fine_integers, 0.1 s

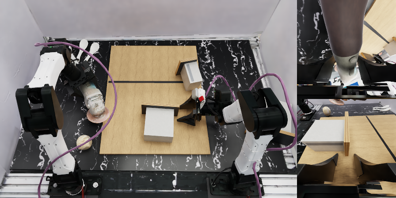R 297 -109 36, 8 98 -16, 100 -8 0, 54. L 369 281 108, 18 -25 -95, 49 -81 31, 75. Camera -185 28 953, 51 0 -86, 0 -100 0
29652,-10907,3647,-13893,-12847,-11845,5386,36887,28059,10840,27374,7719,1512,7457

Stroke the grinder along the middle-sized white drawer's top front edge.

30557,-10457,4796,-13329,-12989,-12404,5432,37378,27152,14444,26916,8271,2711,3325
